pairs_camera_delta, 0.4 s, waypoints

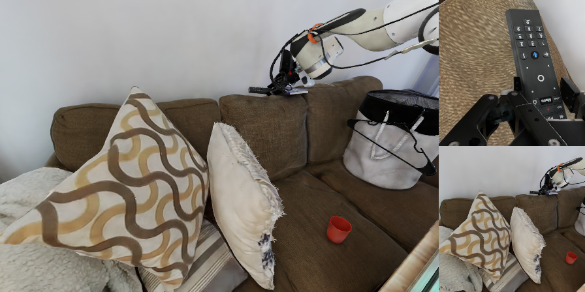R 251 -281 1043, -59 32 74, 24 -81 54, 48. Camera 791, 6 -82 -56

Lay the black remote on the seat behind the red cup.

position x=+91 y=+108 z=-66 rotation rx=-4.6 ry=-15.6 rz=-9.8 grip=-39
